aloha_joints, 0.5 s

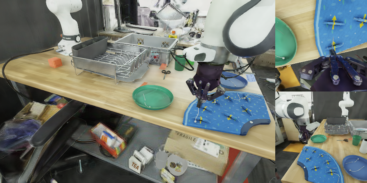R joints -7 21 18 -137 -10 155 -96, 478 118 77, -3 1 -100, -90 -43 2, 1. Camera 179 524 414, 75 -38 -54, -44 -90 2
[-0.114, 0.368, 0.322, -2.384, -0.171, 2.699, -1.681, 0.01]

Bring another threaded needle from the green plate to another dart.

[-0.109, 0.452, 0.256, -2.381, -0.203, 2.796, -1.670, 0.00]
